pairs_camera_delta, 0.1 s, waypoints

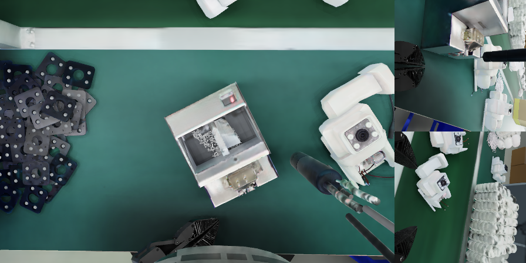R 373 -144 560, -19 -83 53, 97 -25 -4, 92. L 31 175 792, 76 -51 41, 53 84 6, 0. Camera 809, -3 9 -100

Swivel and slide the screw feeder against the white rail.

L: position x=+5 y=+3 z=+1 rotation rx=-0.5 ry=+0.3 rz=-2.9
